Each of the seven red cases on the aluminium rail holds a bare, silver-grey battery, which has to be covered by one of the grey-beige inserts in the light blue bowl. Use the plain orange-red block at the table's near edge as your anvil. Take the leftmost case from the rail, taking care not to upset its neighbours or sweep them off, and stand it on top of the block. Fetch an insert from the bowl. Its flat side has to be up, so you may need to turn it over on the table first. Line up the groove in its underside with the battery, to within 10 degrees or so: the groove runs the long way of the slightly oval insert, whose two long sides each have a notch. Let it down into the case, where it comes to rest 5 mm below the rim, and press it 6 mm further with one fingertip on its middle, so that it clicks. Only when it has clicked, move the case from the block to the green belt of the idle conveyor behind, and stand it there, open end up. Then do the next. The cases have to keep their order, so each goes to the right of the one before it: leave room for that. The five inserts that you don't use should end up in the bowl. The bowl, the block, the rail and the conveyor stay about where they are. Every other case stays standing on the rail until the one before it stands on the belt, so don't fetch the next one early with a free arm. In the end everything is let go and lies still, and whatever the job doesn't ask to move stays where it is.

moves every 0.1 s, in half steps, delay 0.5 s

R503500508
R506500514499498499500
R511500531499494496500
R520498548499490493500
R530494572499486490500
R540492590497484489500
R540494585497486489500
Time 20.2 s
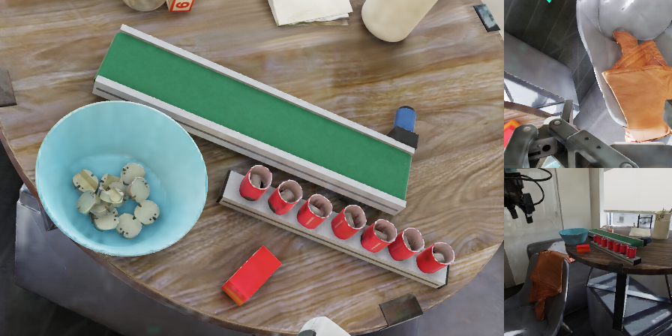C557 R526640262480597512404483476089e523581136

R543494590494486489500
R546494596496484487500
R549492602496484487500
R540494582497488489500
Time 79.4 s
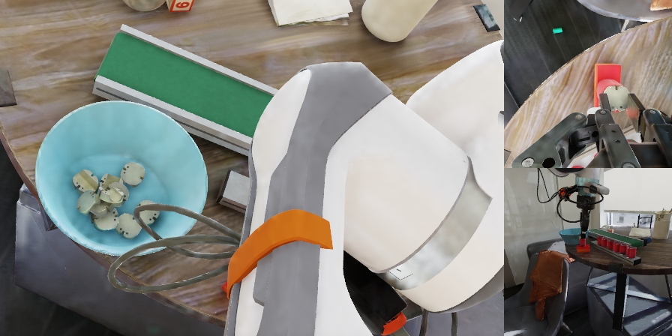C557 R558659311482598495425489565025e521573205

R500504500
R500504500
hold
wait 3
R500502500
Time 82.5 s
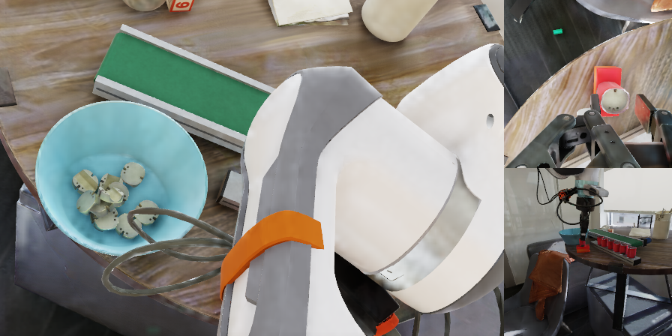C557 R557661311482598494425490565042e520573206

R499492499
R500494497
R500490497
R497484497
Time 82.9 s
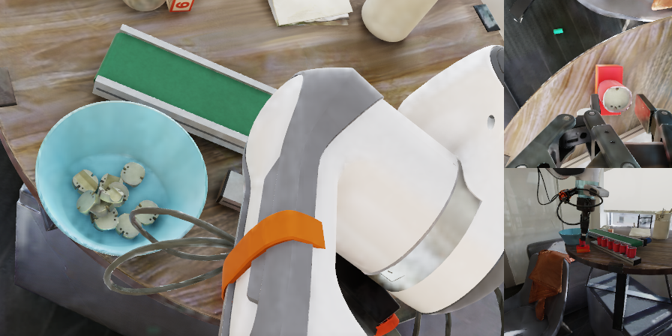C557 R558661311482598495425490565042e521573206

R497480497500498500500
R496476496499496501500
R493480493500488500500
R493486493500480500500
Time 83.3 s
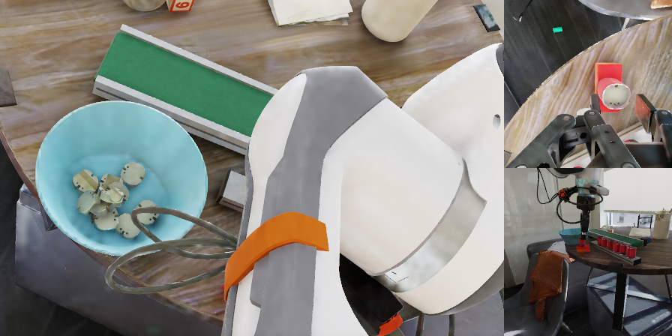C557 R558660311483598496425490565042e521573205

R491492492503466497500
R490496490504456496500
R487498490506450497500
R486500489507446496500
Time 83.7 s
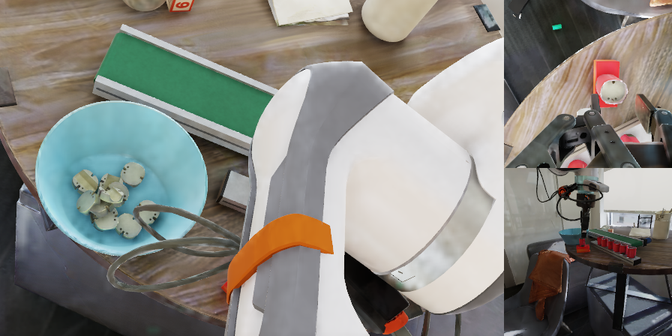C557 R558657312483599497425489565042e521573204

R484504487507444496500
R484506487508442494500
R483508489508440494500
R483508489508440494500
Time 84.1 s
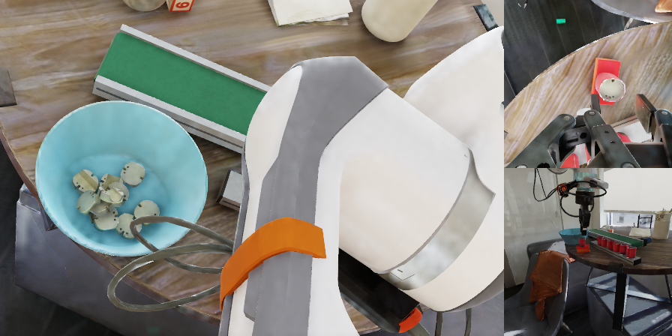C557 R558655311487599496415490551042e520573203

R482510487508442494500
R483510489508444494500
R483510489507448496500
R483510489507452496500
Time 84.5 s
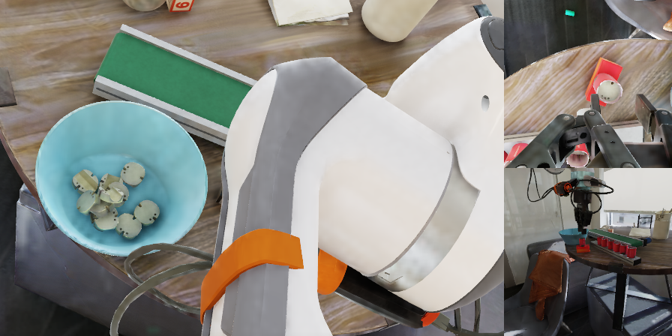C557 R557654311491600496404492527042e520572201

R486510489504458496500
R487512490504462496500
R489510492503468497500
R490510493504472499500
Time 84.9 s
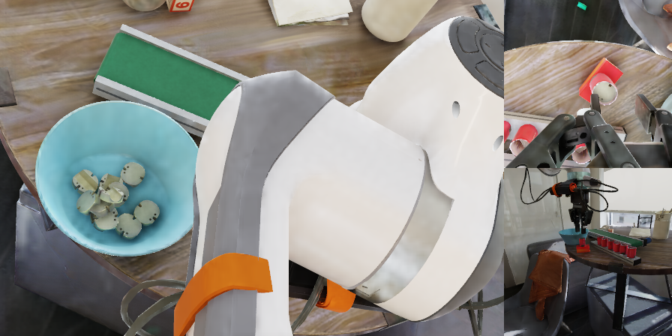C557 R555655310495600497400495501042e520571198

R491510494503476500500
R493510493503478500500
R493510493501482499500
R491510494501484499500
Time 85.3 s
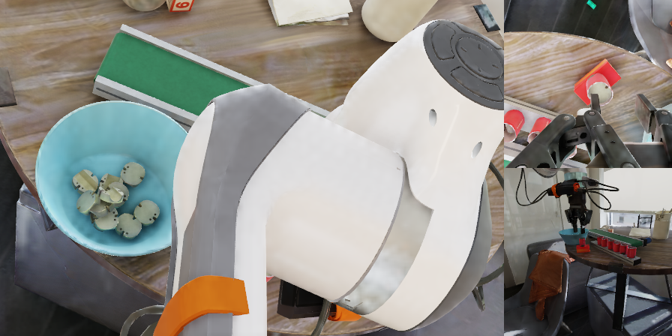C557 R554655309498600498401498484042e520571196

R491512494501486499500
R490512496503488500500
R493512496503490500500
R494510494503492500500
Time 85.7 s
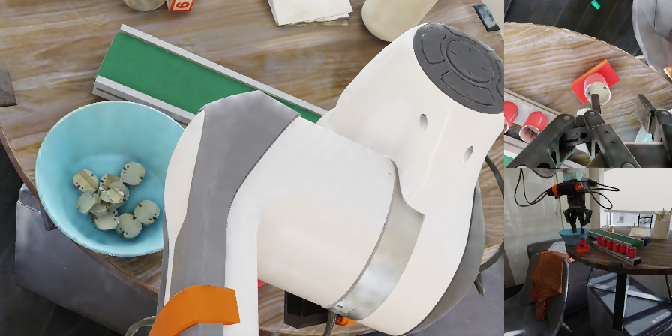C557 R554655309499600498403499476042e519571196

R494508494501492501500
R494508494501492501500
R494508494501492501500
R496506496
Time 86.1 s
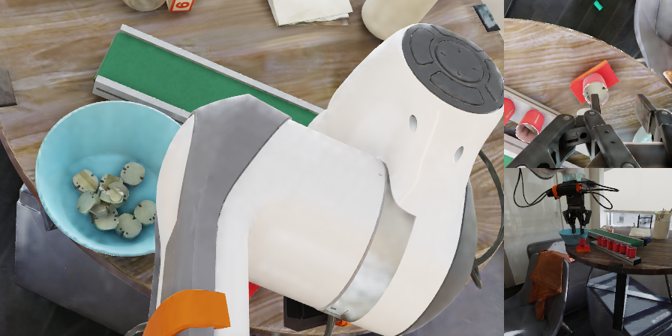C557 R553656309500600499404500473042e519570195

R497504497
hold
hold
hold
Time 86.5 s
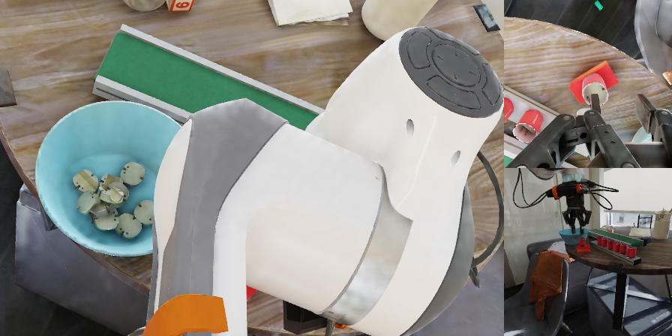C557 R553656309500600499404500471042e519570195

hold
hold
R501506501
R499512501
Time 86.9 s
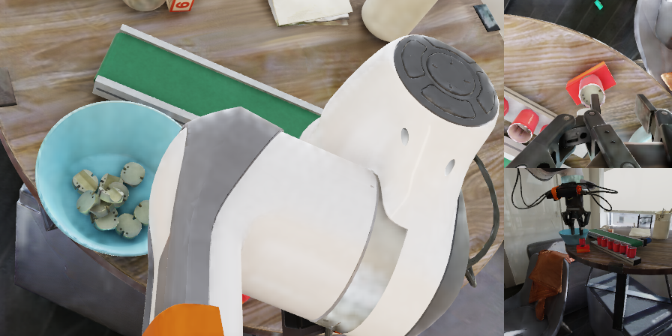C557 R552657308500600499405499469042e519570194

R499518501
R497522500
R499518501
R499512501
R500506503
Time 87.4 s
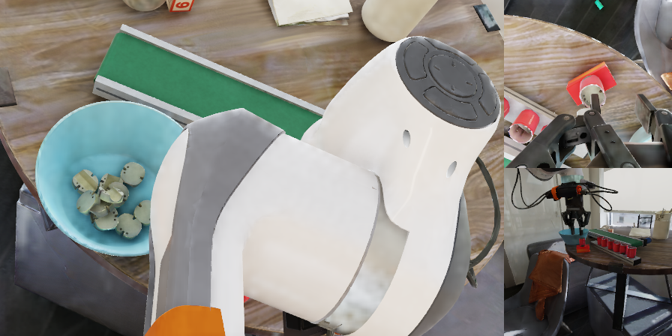C557 R552657308500600499405500469042e520570194

R500502503
R501502504
R501502504
R500502503
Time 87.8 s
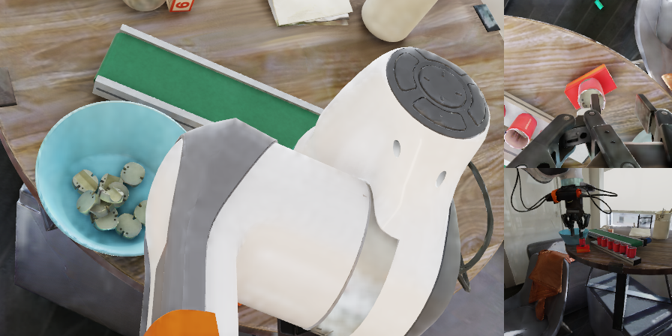C557 R552659308500600499405500469042e519570194

R499502504
R499502504
R499502504
R500502503
R500502503
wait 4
R500498503
R500498503
R500498503
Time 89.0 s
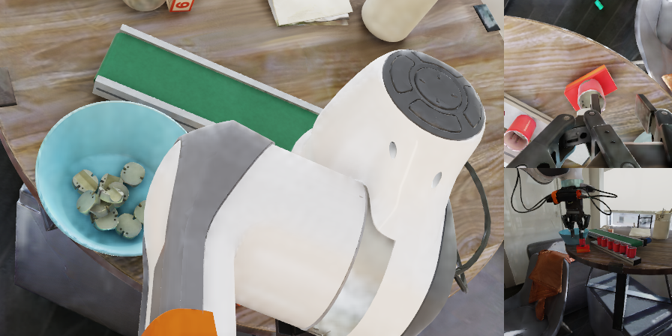C557 R552660308500600499405499469042e519570194

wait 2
R500504500
R500512500
R500514500
R500516500
R500516497
R500516497
R499516496
R497518494
R499516493
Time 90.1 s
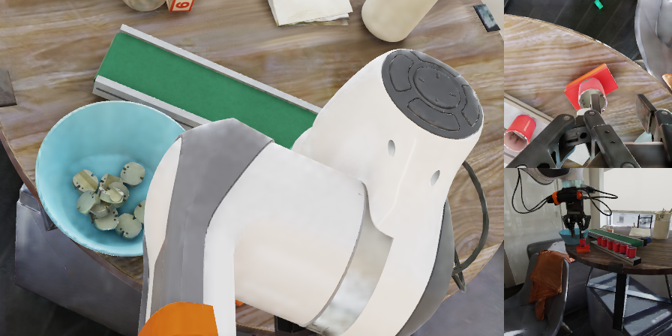C557 R552661309500600499405499470042e519570195

R497516492
R497516492
R497514492
R497514492
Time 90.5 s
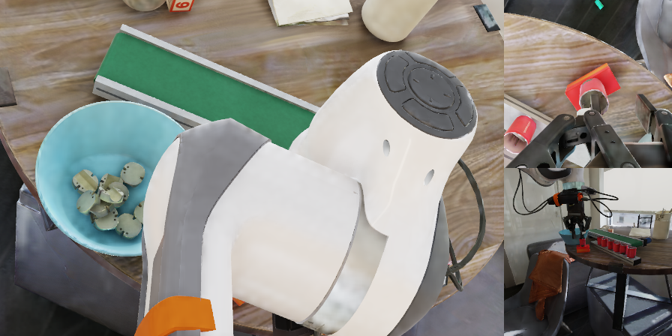C557 R552662309500600499405500470042e519571196

R497514492
R497512492
R499506493
R499506493
R499500493
R499494493
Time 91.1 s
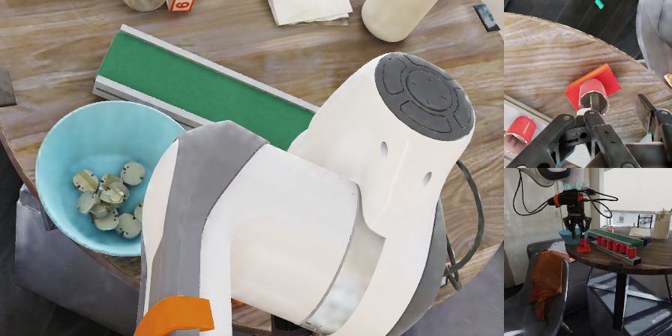C557 R552663309500600499405500470042e519571196

R499482493
R499470493
R499460493
R499452493
R501454493506500503512
R504458493510500504512
R511468491518500507510
R517476491525500508500
R520488489530500510500
